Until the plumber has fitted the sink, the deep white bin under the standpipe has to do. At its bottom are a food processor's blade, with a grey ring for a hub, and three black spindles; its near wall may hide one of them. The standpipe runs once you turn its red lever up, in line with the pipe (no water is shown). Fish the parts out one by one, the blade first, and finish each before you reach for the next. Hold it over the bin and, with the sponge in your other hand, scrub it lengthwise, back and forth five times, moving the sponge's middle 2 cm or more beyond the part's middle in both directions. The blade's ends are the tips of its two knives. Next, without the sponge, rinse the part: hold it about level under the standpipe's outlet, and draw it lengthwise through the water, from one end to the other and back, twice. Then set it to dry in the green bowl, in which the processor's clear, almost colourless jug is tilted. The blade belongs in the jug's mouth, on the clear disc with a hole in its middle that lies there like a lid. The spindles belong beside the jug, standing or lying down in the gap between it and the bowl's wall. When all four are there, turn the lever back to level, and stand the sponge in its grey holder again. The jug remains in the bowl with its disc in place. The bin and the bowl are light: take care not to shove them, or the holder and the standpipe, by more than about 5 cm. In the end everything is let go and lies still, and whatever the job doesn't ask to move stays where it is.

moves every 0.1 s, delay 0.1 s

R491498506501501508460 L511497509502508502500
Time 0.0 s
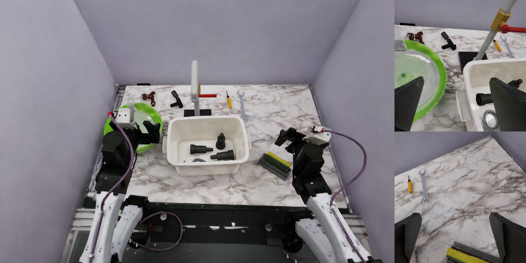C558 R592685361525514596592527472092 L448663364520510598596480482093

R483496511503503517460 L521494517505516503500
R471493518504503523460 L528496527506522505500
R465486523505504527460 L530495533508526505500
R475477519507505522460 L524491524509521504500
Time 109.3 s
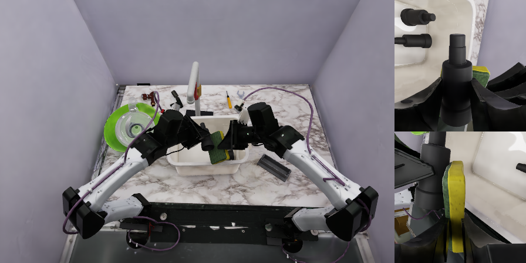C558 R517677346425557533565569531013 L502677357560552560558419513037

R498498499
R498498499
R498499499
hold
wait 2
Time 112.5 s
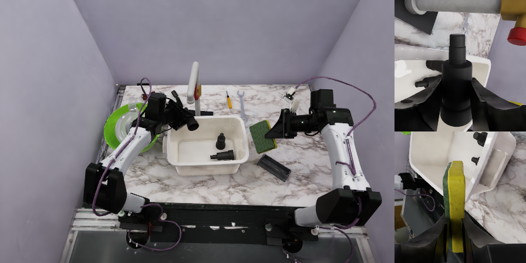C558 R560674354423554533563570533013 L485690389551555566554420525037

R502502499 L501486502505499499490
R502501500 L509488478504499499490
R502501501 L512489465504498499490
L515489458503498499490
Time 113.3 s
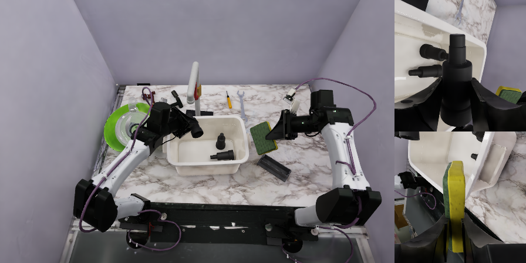C558 R561674354423556532564570531013 L491686373552551568553418521037

L508500474499499500490
L509499474500501500490
L506499488501504500490
L502496503502506499490
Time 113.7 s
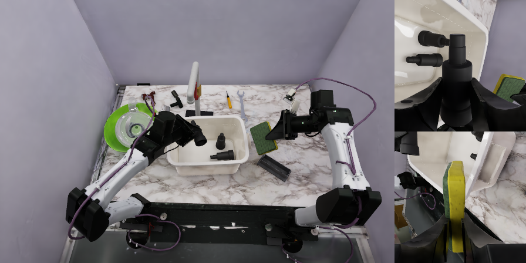C558 R561674354424556532564570531013 L494686366553551567553418520037

L493495527502504499490
L490495540502504500490
L492489546504505499490
L493480548507505498490
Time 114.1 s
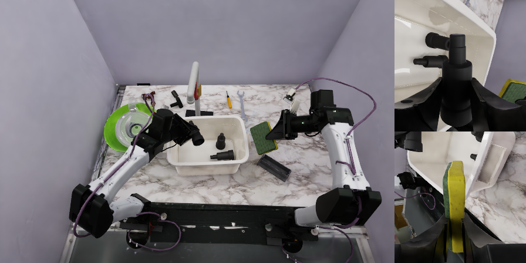C558 R561674354424556532564570531013 L490690371551556565555420525037

L493476547509505497490
L492477547509504498490
L496480536508505498490
L495481534507503499490
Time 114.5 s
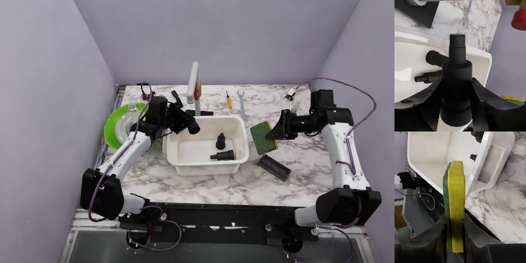C558 R561674354424556533564570531013 L486690385551555566554420526037

L494482534506502499490
L498482519506500499490
L502486501505499499490
L509488478504500499490
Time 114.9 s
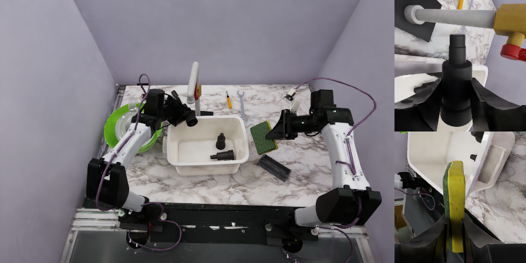C558 R561674354424556533564570531013 L484689392550555567553419526037

L512489465504499499490
L516488457504500499490
L515489457503499499490
L512493462
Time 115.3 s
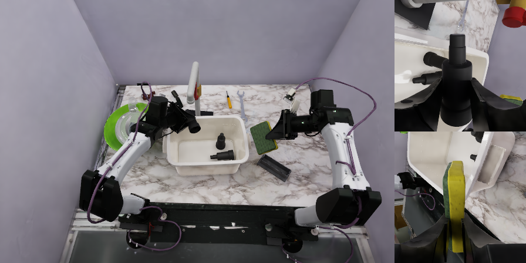C558 R561674354424556533564570531013 L488687382552553568554419522037

L509499468
L506502474499497500490
L503502482498497500490
L503501485
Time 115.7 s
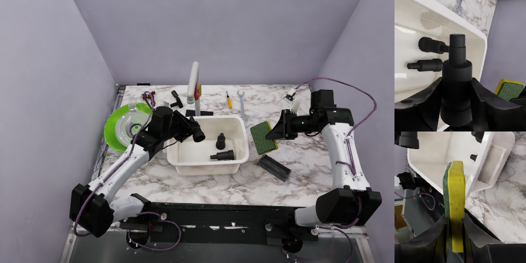C558 R561674354424556533564570532013 L492686370552552568553418521037

L503499488499499500490
L504500488
L503500489
L503500489500500500490
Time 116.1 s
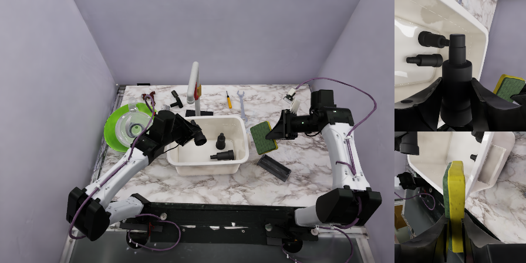C558 R561674354424556533564570532013 L493686367552552568553418522037

L503499489
L503499489500501500490
L502499492
L501499495
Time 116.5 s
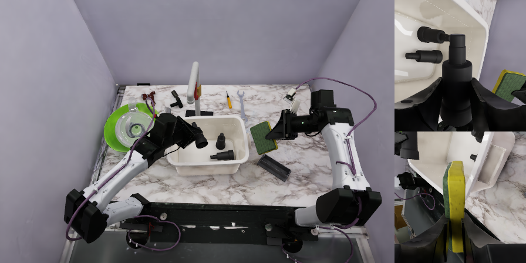C558 R561674354424556533564570532013 L494686364553551567553418521037

L500500497
L500500497
L500500498
L500500498
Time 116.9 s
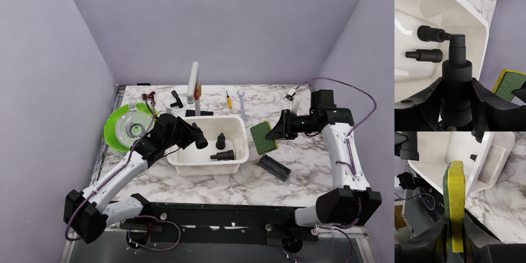C558 R561674354424556533564570532013 L494686364553552567554418521037

L500499498
hold
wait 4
L490503500500505506490
L480505500499510512490
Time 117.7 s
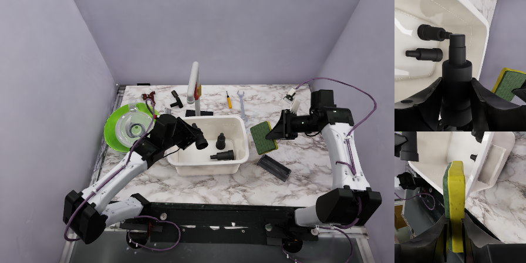C558 R561674354424556533564570532013 L494686363553552567554418521037

L468501505500513516490
L461492511501515518490
L472488510502514514490
L473490509502515514490
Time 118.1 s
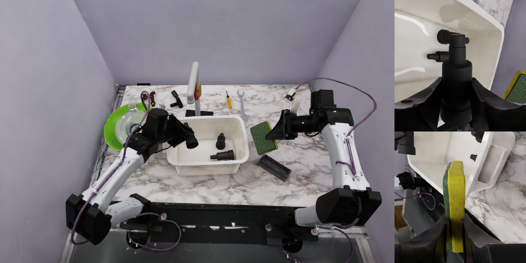C558 R561674354424556533564570531013 L483685367548560564566427519037

L471493507501515514490
L465491511501514514490
L462487515502513513490
L463487513502515513490
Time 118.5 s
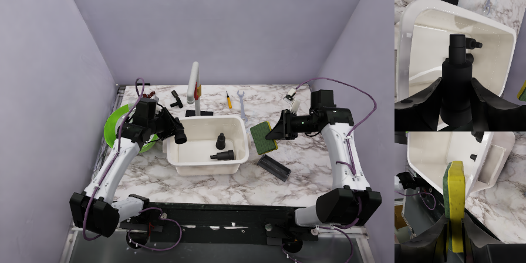C558 R561674354424556533564570531013 L474684371545566561575435514037

L464489512502515512490
L463490512502515512490
L462490511502515512490
L462489511502515512490
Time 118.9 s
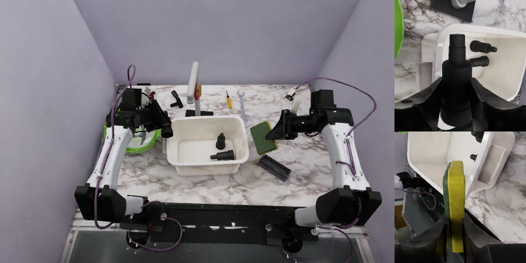C558 R561674354424556533564570531013 L461681376541570558583445508037

L461489511502515512490
L460490511502515512490
L460491511501515511490
L459492511501515511490
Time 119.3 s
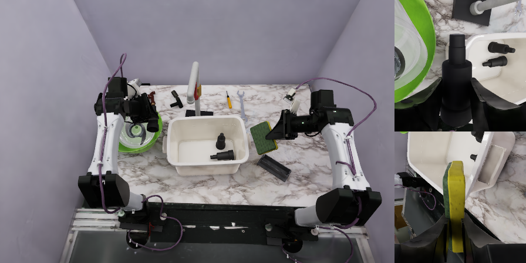C558 R561674354424556533564570531013 L446678382536575556591458499037

L459492511501515510490
L459493510501515510490
L473495505501512506490
L473496505501512506490
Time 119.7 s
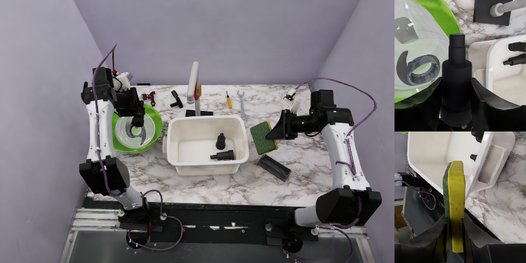C558 R561674354424556533564570531013 L434676387532578554594467492037

L470497506501513506490
L461494512503513508490
L456499516503513508490
L458503515502514508490
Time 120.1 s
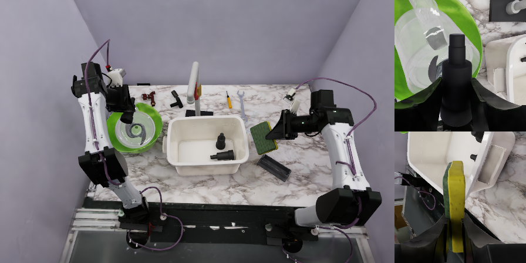C558 R561674354424556533564570531013 L424675390529580553596476485037

L460504515502515508490
L474503509501512505490
L477508511501512504490
L477513514501512504490
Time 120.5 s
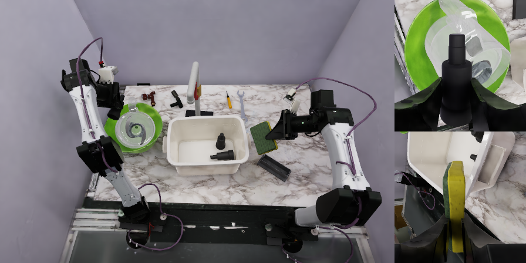C558 R561674354424556533564570531013 L411677396526582551596486475037

L471517521502512506490
L476515516501510504490
L481523515499509502490
L486526515499509502490
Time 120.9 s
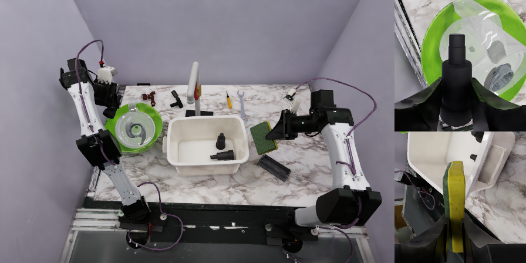C558 R561674354424556533564570531013 L405682401525583549594490468037

L486531517498509502490
L486537521498509502490
L487538522499508502490
L490528519501507502490
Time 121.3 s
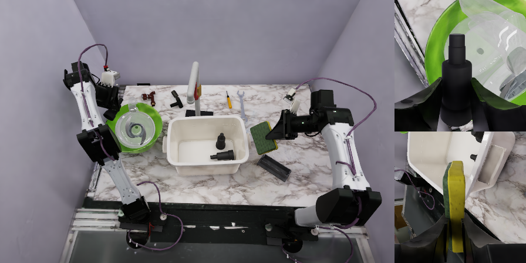C558 R561674354424556533564570531013 L403692405528586543592489462037

L493522516502506502490
L495521512502505501490
L496524510500504500490
L497526507499503499490
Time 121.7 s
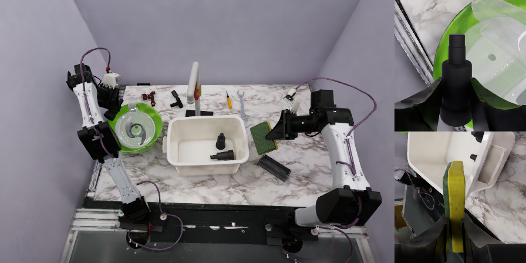C558 R561674354424556533564570531013 L400697409527586543591492459037

L498523507500503499490
L499521505500503498490
L499516505
L500513503
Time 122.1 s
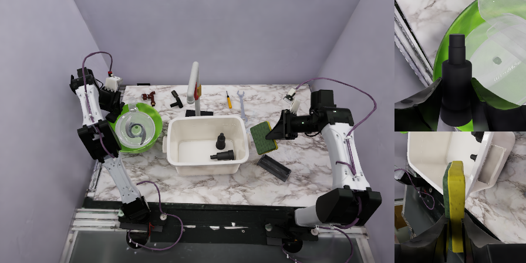C558 R561674354424556533564570531013 L400703409527587542591491459037

L500514501500502498490
L502515498498502498490
L501509499
L501505500
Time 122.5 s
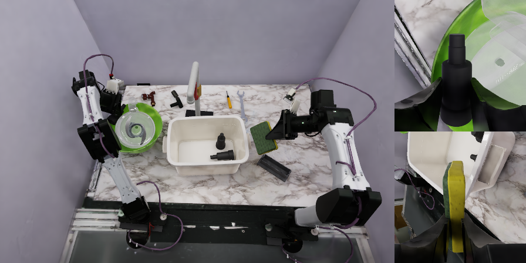C558 R561674354424556533564570531013 L400706409528587541591490459037

L501504500
L501503500
hold
hold
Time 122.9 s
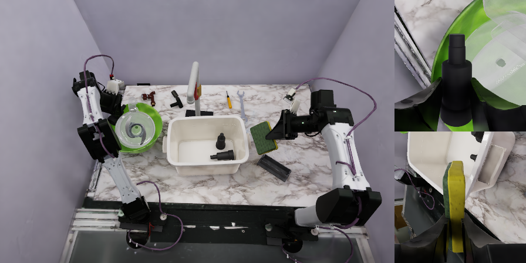C558 R561674354424556533564570531013 L400707409528587541591490459037

hold
hold
L502502500
L502501500
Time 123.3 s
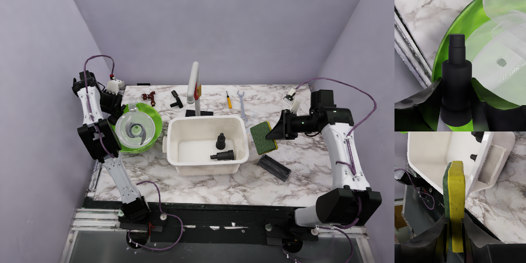C558 R561674354424556533564570531013 L400707409528587540590491458037

L502501500
hold
hold
hold
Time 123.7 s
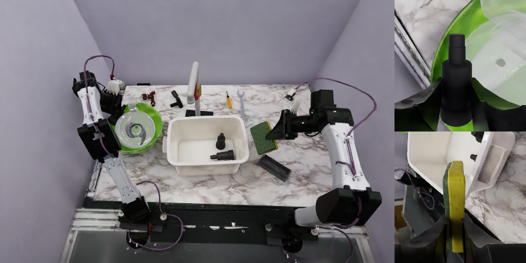C558 R561674354424556533564570531013 L400707409529587541590490457037

hold
hold
hold
L500501500500500499514
L500501500500500500512
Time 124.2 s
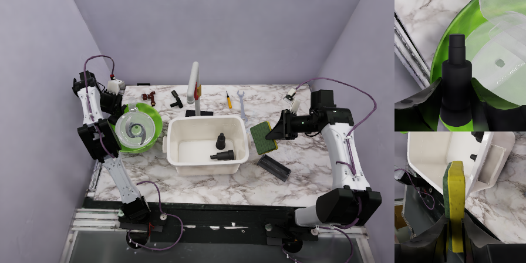C558 R561674354424556533564570531013 L400707409529587541590490457037

L502490495497500498512
L505480490494500497500
L509460488497502498500
L514447487501503499500
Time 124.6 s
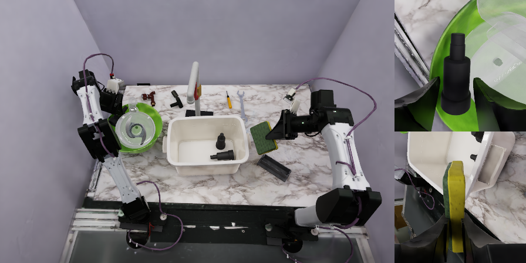C558 R561674354424556533564570531013 L401704410530587540590489457048

L526442481505507499500
L534440479509510500500
L543446475510512500500
L547446474512513501500
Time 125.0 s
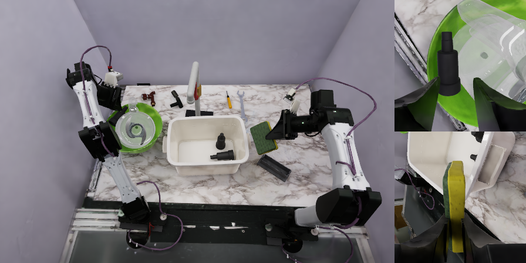C558 R561674354424556533564570531013 L407690407533584543587491451048

L545453473512512501500
L542465476511512501500
L541477479511512501500
L542482480511513501500
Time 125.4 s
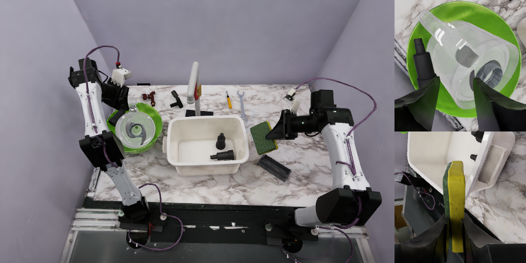C558 R561674354424556533564570531013 L420680398539580545580494440048

L530484488510510502500
L529484489511510502500
L531487487511510501500
L538493481510511500500
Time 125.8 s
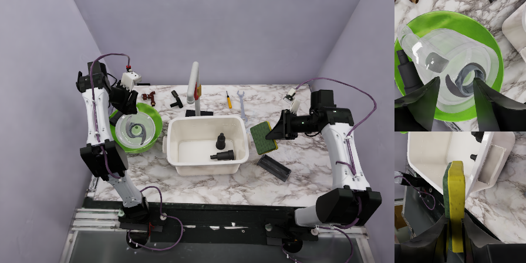C558 R561674354424556533564570531013 L429679393543578545574498433048

L532490486510509500500
L531488487512509500506
L531491487512509500506
L538497482511511500505
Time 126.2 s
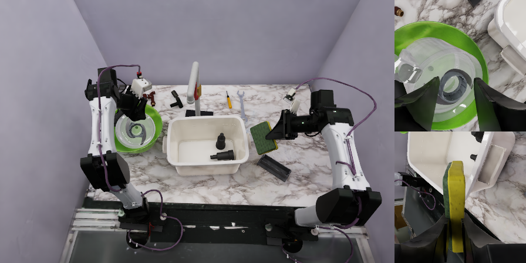C558 R561674354424556533564570531013 L440679387548576544567501426051

L532494486510509500500
L531493488511509499500
L531494488511508498500
L536500483510510498500
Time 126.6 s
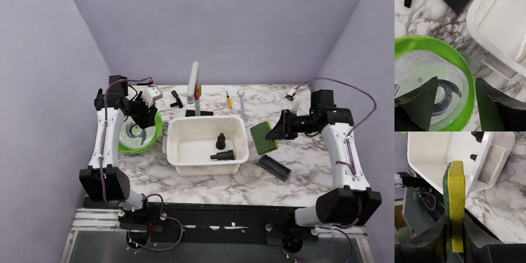C558 R561674354424556533564570531013 L451681380554572543557507418054

L531497487509508498500
L530495488510507497505
L532497489510507497505
L539502485510509497500
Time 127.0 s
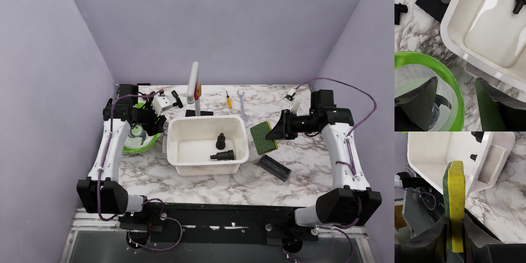C558 R561674354424556533564570531013 L460683374559569541548511413056

L531499490508506497500
L529501495508505498500
L529504499508504498500
L535511497508506498500
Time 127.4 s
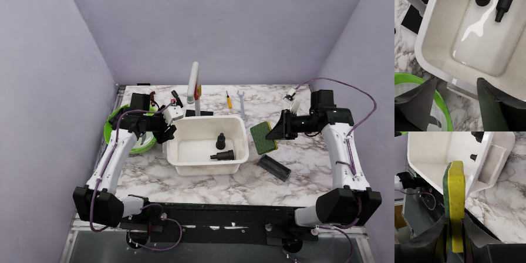C558 R561674354424556533564570531013 L472686368566565537537514408058

L528507499507504499500
L526506505507502499500
L528508510507502498500
L534516509506504499500
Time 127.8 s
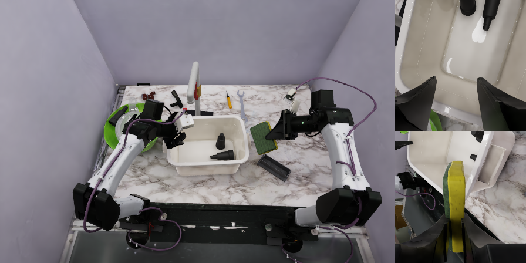C558 R561674354424556533564570531013 L481691365570564532529516406058

L527515509505502499500
L527518511504501500500
L528519513503500499500
L533523512503502499500
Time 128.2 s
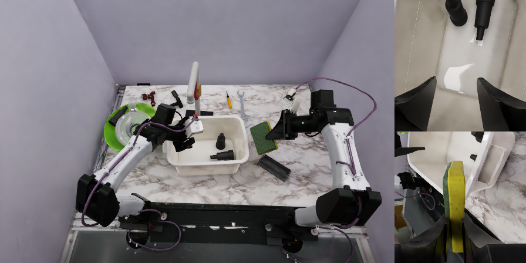C558 R561674354424556533564570531013 L490697364573563527521517404058

L527520512
L526520510502500500500
L528519509502500500500
L533524507501501500500
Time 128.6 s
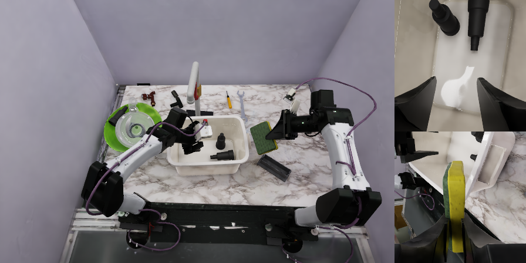C558 R561674354424556533564570531013 L499706364574564522515516402058

L526522506501500501500
L526522504501500501500
L526519504501500500500
L528519504501500500500
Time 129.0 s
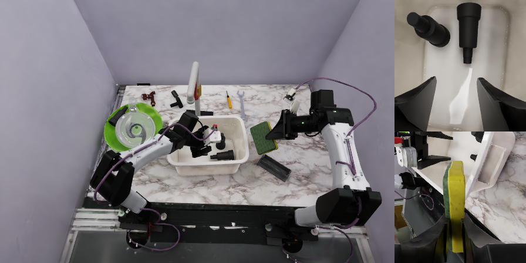C558 R561674354424556533564570531013 L508714363574566516509514401058

L524519503501500500500
L516511506
L513506506502497500500
L512506506502497500500
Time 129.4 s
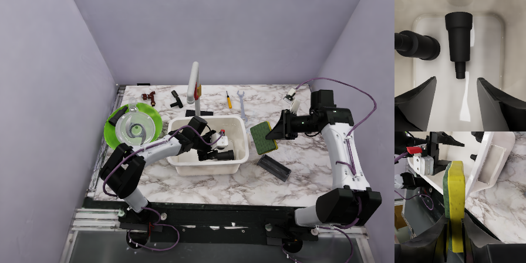C558 R561674354424556533564570531013 L514720361574567512504512401058

L512508504
L511508504501498501500
L510505505502497500500
L509504505502497500500
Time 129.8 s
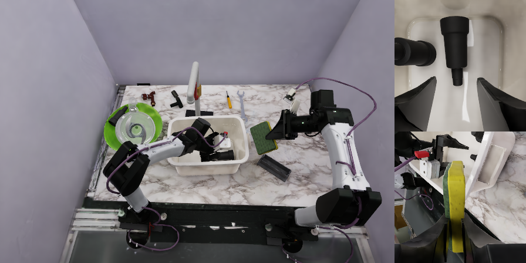C558 R561674354424556533564570531013 L517723360573567510503511401058

L510504506502497500500
L510504505
L508504506501497500500
L506500507502497500500
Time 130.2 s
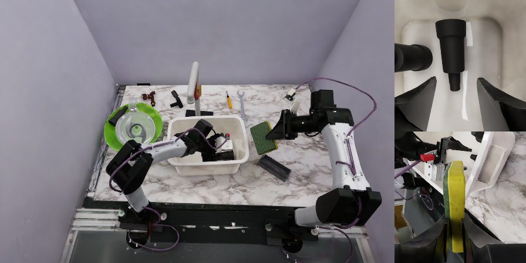C558 R561674354424556533564570531013 L519726359573568509501511401058

L505498508502497500500
L505496508502497499500
L505496508502497499500
L505496508502496499500
L504496508503497499500
